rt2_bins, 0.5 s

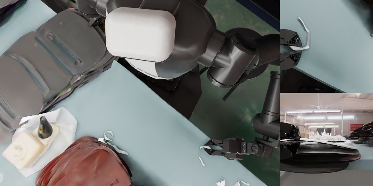R -56 -343 62, 95 -32 -5, -4 2 -100, 3. L 191 362 12, 24 -57 -78, -93 -37 -1, 8. Camera 347 118 1264, -18 -10 -98, -46 89 0

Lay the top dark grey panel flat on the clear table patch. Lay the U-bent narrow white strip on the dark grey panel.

0 130 127 153 125 120 128 255 136 123 178 127 127 144 255
